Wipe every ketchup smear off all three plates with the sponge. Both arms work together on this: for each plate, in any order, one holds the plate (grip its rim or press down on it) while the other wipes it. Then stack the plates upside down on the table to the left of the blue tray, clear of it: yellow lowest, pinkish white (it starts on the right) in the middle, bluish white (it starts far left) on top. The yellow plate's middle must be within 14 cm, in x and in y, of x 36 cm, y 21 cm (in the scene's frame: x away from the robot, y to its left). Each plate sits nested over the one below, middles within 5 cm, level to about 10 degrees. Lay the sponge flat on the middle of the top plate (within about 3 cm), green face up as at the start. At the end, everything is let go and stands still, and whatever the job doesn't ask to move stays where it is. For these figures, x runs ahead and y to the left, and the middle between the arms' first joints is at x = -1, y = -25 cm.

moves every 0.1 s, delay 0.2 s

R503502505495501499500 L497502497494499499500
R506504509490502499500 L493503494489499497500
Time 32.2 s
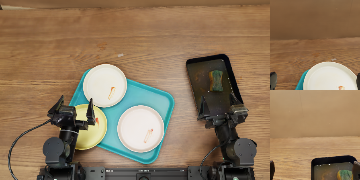C571 R560673306487502599599509513094 L447676306513507599599499487094

R513506519480503498492 L486497488479498494487
R518498526475504496492 L482484483474497491487
R520498533469504495491 L482481480469498489484
R521501536467503494494 L483482481467500488490
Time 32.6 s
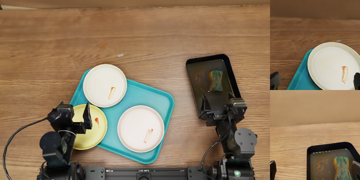C571 R564679310491523597599511507089 L442685303508533594599491494085

R523502540467503493491 L481485482467502489485
R526502543468504492494 L478488483467503491489
R527507542470504492493 L474493483467503492485
R529513541473505491495 L468498482466502494490
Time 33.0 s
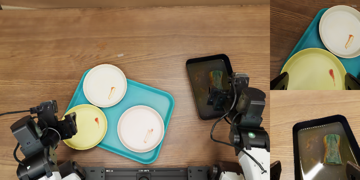C571 R570685319495566575599510498077 L435687292512575565595473514064

R524521531483504492500 L463506480466501496486
R519528521490503493500 L460512479465501497490
R513524510496502495500 L468520485472501499492
R510517508500501496500 L475527493479501501500
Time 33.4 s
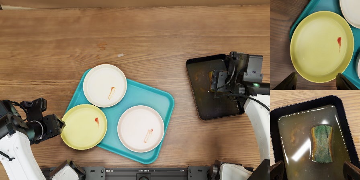C571 R575694329500587549600504492072 L427691284527593523590467529045

R508511504 L485524499488500503500
R507511499 L492519504495500504500
R506508499 L498512503498499503500
R506505500 L502508501
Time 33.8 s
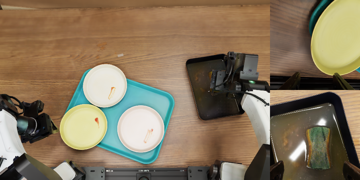C571 R577699331503587548600502491072 L421700282529596501590473535040

R506505501 L501505501
R505505501 L500503501
R505505501 L500502501
R504504499
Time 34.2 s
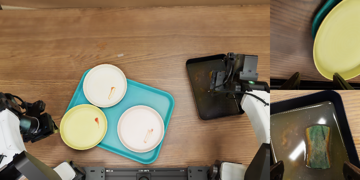C571 R577700331503588548600502491072 L421702282527596500590475536040

R503502500
hold
hold
hold
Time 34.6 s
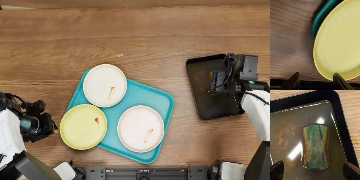C571 R578701331504588547600500491072 L421702282527596500590475536040

hold
hold
R501510504 L502508500
R501520508500499500500 L504516500501500499500
R501539509498498501495 L508526499500500498494
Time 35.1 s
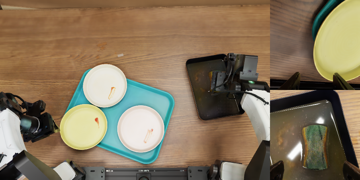C571 R578701332504588548600500491072 L421703283527596500590475536040

R501550509497498501495 L510532499500500497494
R500549505497498501494 L510526499500500497493
R498543500497498501500 L509518499500500497495
R498528498 L506508501
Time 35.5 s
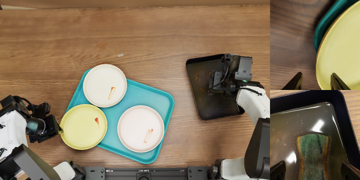C571 R580713337505587549600499492067 L422712282526596500590475535033

R498518497 L504503501
R498508498499499501486 L503500502
R498503499499499501486 L503499503
R498501499500500501493 L503499502
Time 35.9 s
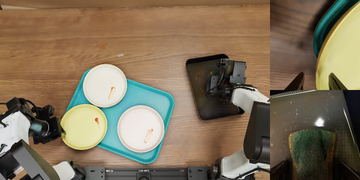C571 R580723337504588548600499493061 L423716282527596499590475535030

R498501499 L502499502
R498501499 L502499502
R497501499 L501499502
R497501499499500501471
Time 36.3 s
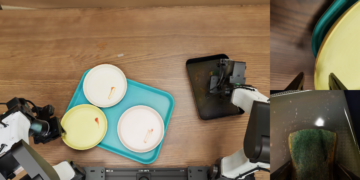C571 R580723337504588548600499493051 L424716282528596500590474535030

R498501499499500501471
R498501499499500501482
R498501499500500501481
R498501500500500501481
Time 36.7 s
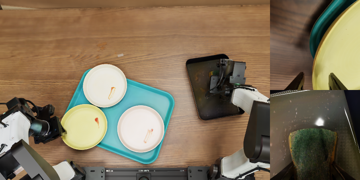C571 R580723336504588548600499493041 L424716282529596501590473535030

R498501499
hold
R497490499
R496479499
R493452500 L499502500500500500487
R492428505504499500490 L500504500500500500487
R479416513509494499490 L500506500500500500487
R467414517513488499490 L502508498500499500493
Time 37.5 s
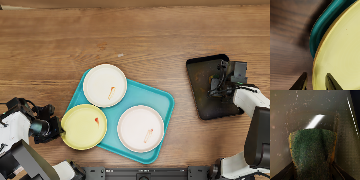C571 R579720330503592539600500492041 L424716282529596501590473535020

R443438504510478500490 L503507497499499499488
R427459493508470500490 L504504496499500499490
R412474486507463501490 L503502498
R408481481506460501490 L502502498
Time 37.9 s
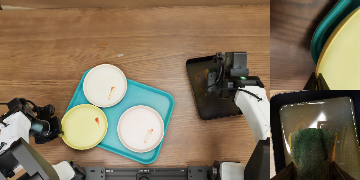C571 R566700330497591542600500506041 L424717283528596502590473535003

R406488475504459501490 L502502497
R407492471503459501490 L502502497
R407493471503461501490 L502502497
R407494473503463501490 L502502497
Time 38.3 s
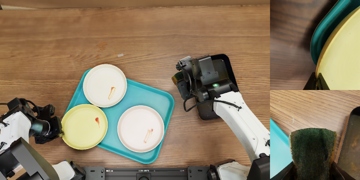C571 R536697323478589539588501548041 L424718283528596502589473535003

R404491477504464502490 L501502497
R402488480505465504490 L501502497
R401488480505465505490 L501502497
R401490478504466505490 L500502497
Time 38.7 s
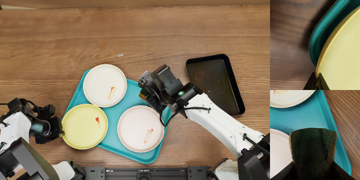C571 R507700312465591525562502579041 L424718283529596502589472535003

R401491477501467507490 L500501497
R401493476499469508490 L500501497
R408499477496473509490 L500501497
R414504476495475510490 L500501497
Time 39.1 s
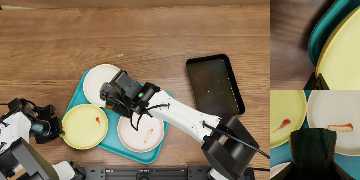C571 R475701305457590510531504595041 L425718283529596502589472535003

R439516480495481508490 L500501497
R460526484497486507490 L500501497
R478522490499491506490 L500501497
R487514494500494505490 L500501497
